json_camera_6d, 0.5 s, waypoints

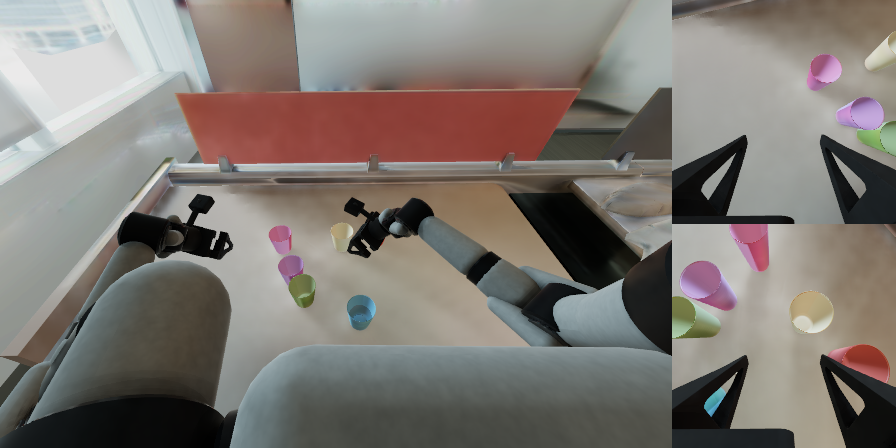R 66 49 756, -49 37 79, 51 -61 60, 89. L -327 52 683, 16 18 97, 96 19 -19, 89. Base. Camera 706, -1 -70 -72
{"right": {"position": [0.066, 0.049, 0.756], "rotation": [-0.706, -0.698, -0.116, 0.508, -0.614, 0.604], "gripper": 0.089}, "left": {"position": [-0.327, 0.052, 0.683], "rotation": [0.217, -0.966, 0.139, 0.963, 0.189, -0.194], "gripper": 0.089}, "base": [0.000, 0.000, 0.000]}

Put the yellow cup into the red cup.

{"right": {"position": [0.066, 0.049, 0.756], "rotation": [-0.706, -0.699, -0.116, 0.509, -0.614, 0.604], "gripper": 0.089}, "left": {"position": [-0.327, 0.051, 0.683], "rotation": [0.218, -0.966, 0.137, 0.963, 0.189, -0.192], "gripper": 0.089}, "base": [0.025, -0.003, 0.000]}
